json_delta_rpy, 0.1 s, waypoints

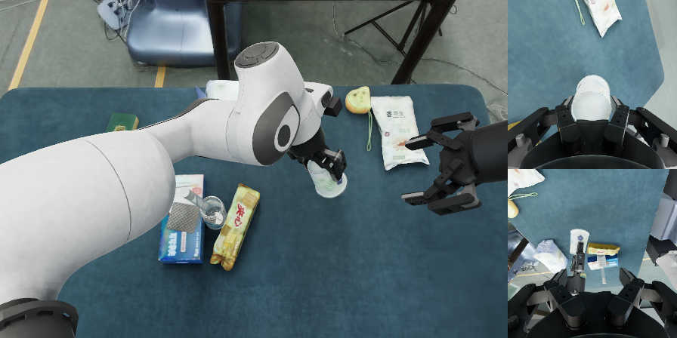R 444 -297 358, 15 56 -82, -97 25 -1, 85. L 523 -199 180, -20 -42 -88, -53 -71 46, 59. Camera 239 -51 868, 39 0 -92, -3 -100 -1

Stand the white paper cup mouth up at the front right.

{"right": {"position": {"x": 0.1, "y": 0.2, "z": 0.2}, "rotation": {"roll": -0.1, "pitch": 0.1, "yaw": -0.1}}, "left": {"position": {"x": -32.6, "y": -11.1, "z": 47.5}, "rotation": {"roll": -22.8, "pitch": 12.5, "yaw": 2.5}}}
